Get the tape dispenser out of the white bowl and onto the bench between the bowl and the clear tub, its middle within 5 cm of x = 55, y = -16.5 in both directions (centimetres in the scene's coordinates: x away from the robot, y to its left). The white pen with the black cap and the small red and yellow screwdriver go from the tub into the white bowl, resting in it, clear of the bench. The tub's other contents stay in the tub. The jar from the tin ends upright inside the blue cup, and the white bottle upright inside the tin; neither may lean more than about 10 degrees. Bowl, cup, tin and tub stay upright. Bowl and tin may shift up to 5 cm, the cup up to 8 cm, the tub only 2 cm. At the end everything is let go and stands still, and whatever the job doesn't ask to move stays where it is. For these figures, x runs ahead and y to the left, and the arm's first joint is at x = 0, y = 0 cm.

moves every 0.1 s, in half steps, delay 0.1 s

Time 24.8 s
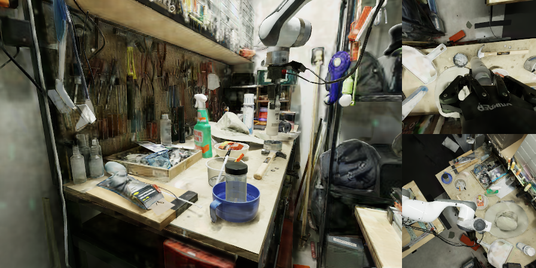C511 R577512463498600501445500416048e610417350

R539538605
R521546575
R508550552
R498538533
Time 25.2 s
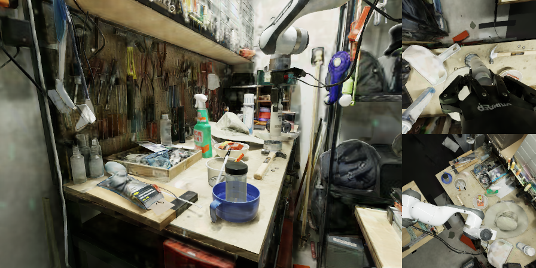C511 R584515475499600501445500416048e606423359

R494522524
R496510520
R497504519
R496504516
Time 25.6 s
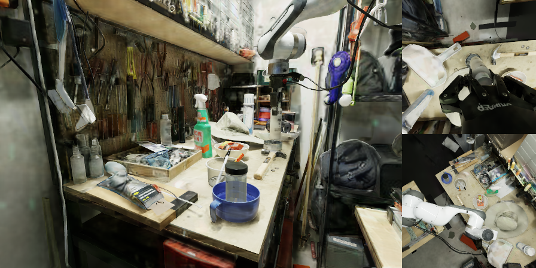C511 R585520477500600499446500416048e604425363

R496506516
R500506513
R502506510
R502504505
